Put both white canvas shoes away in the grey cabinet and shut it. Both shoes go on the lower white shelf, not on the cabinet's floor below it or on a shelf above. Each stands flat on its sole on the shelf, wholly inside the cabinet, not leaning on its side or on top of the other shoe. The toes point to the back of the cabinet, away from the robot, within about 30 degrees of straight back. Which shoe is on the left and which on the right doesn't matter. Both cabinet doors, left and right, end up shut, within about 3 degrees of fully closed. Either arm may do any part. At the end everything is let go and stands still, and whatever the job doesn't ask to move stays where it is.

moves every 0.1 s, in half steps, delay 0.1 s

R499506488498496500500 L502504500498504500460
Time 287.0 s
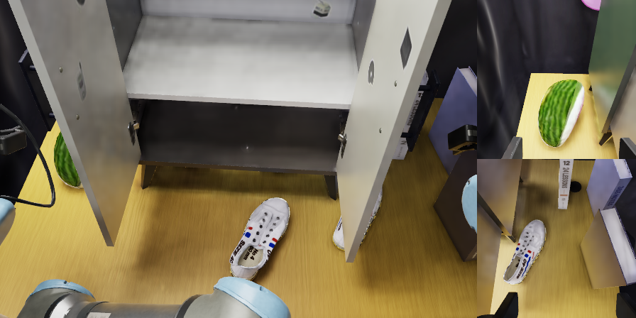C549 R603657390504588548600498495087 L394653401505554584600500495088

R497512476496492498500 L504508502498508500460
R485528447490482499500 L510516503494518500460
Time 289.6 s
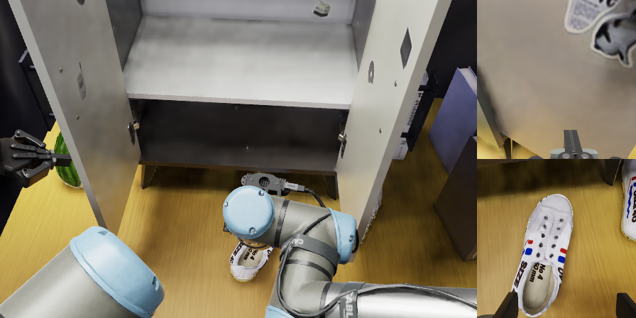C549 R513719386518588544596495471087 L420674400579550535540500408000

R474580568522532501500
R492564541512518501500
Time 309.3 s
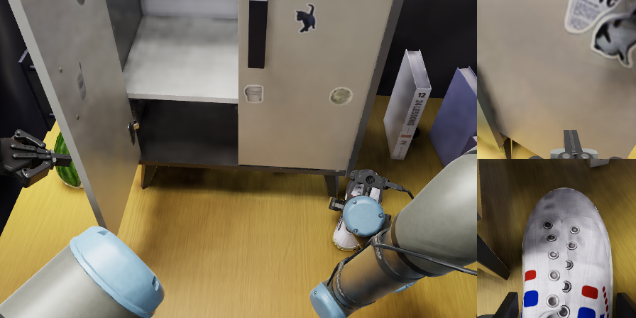C549 R577755428524577559593500463081 L420674400579550535540500408000

R500498500500500500460
R500498500500500500460
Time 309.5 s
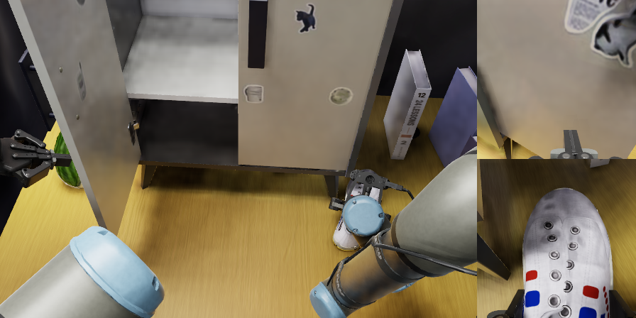C549 R577755428524577559593500463073 L420674400579550535540500408000

R500498500500500500460
R500492500500500500460
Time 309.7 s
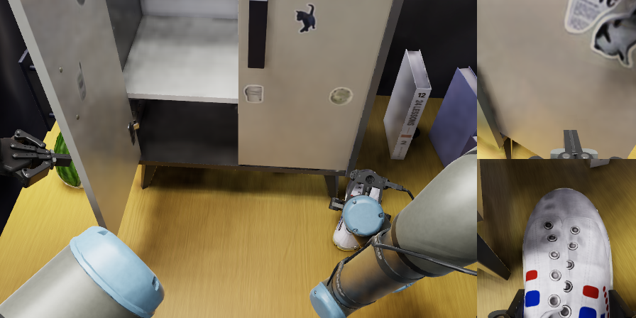C549 R577755428524577559593500463072 L420674400579550535540500408000

R500484500
R498468500
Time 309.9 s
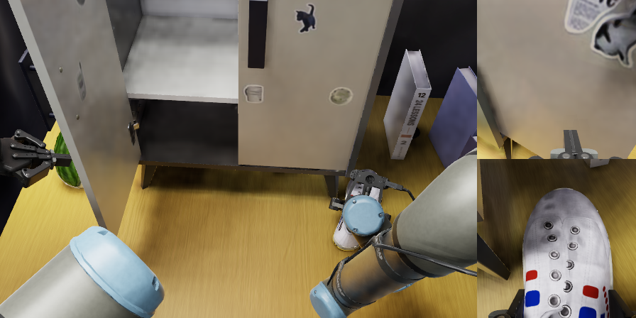C549 R577755427524577559593500463072 L420674400579550535540500408000

R498458502
R498458502
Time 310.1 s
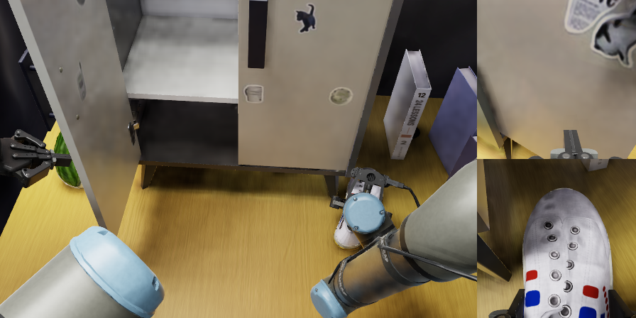C549 R577751427524577559593500463072 L420674400579550535540500408000

R498464502
R500480500
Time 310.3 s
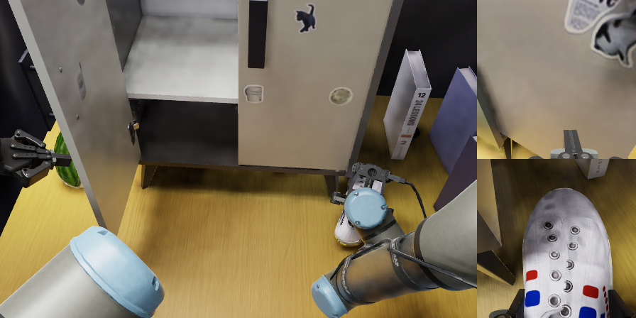C549 R577749427524577559593500463072 L420674400579550535540500408000

R498490502
hold
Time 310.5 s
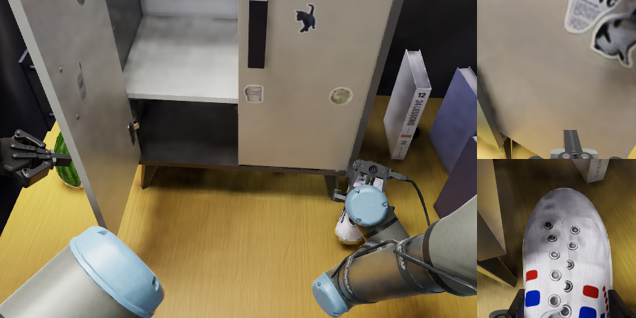C549 R577747427524577559593500463072 L420674400579550535540500408000

hold
R503494490
R505488478498500500490
R507480453488502503490
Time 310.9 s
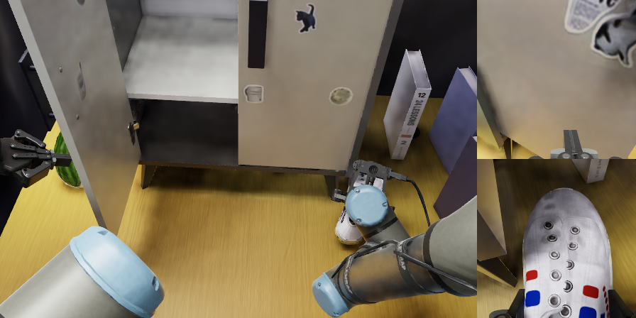C549 R577746427524577559593500463072 L420674400579550535540500408000

R504476440482502507490
R497466418473504510490
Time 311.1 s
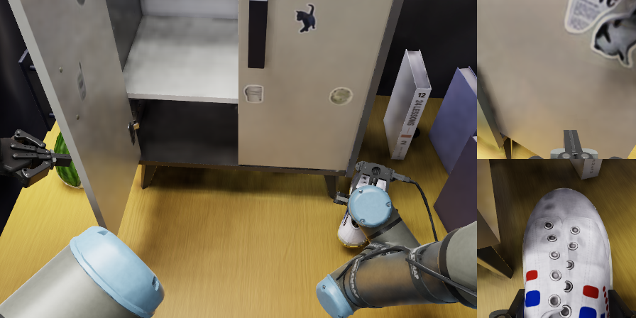C549 R578744421523581554593499462072 L420674400579550535540500408000

R490460406469504512490
R472442404467502510490
